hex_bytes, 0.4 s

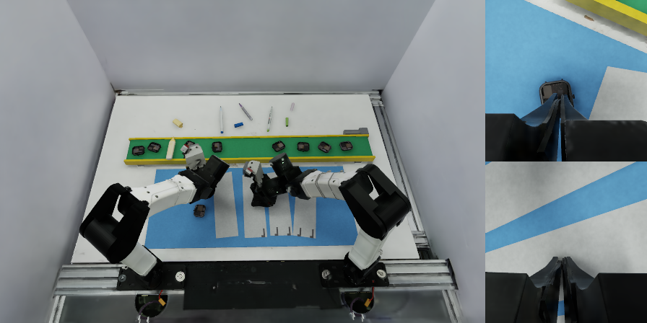R 32 940 404, -76 64 4, 27 26 93, 0. L -155 912 461, -28 71 64, 92 1 40, 3. Camera 962, -1 86 52, 100 1 0

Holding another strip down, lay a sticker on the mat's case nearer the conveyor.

800800800800800800FFF79F7EB850800800800FFF
